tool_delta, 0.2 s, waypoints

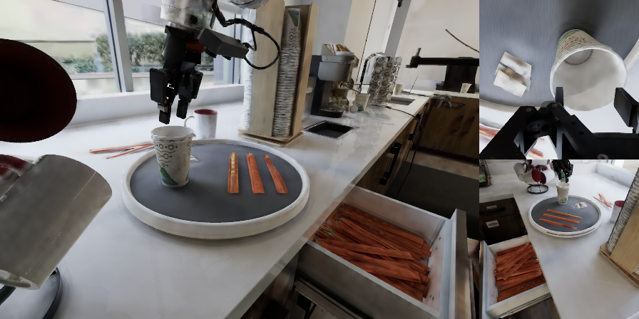R -134 121 481, -22 97 5, -36 -3 -93, 56. Camera 498, 2 40 91, 100 -4 0

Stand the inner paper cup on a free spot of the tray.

R497502500504501501499
